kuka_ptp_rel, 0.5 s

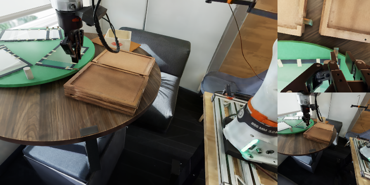R joints 8 28 -4 -94 1 122 -11, 674 62 83, -1 0 -100, -26 97 0, 24. Camera 295 485 391, 21 -74 -65, -93 -36 12

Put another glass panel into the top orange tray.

PTP_REL {A1 -0.08, A2 1.30, A3 0.05, A4 -0.79, A5 0.10, A6 2.10, A7 -0.10}
GRIP(23.8)
